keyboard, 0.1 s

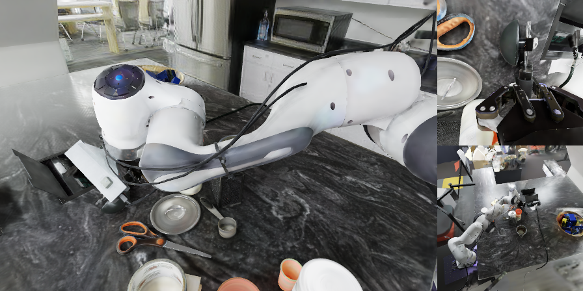R -197 438 469, -18 90 40, -74 -39 54, 31. Camera 489, 3 58 81, 100 -5 0

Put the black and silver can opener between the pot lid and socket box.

> x31
